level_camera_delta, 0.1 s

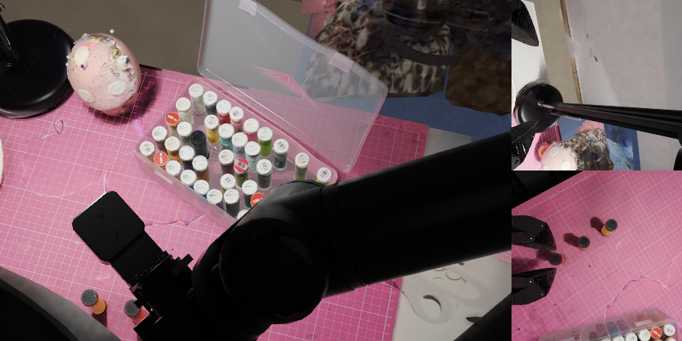R -100 792 155, -19 96 20, 72 0 69, 23. L -450 631 444, 38 59 71, 88 0 -47, 92. Camera 865, -1 92 39, 100 1 0

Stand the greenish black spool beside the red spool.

R499483502501500500499
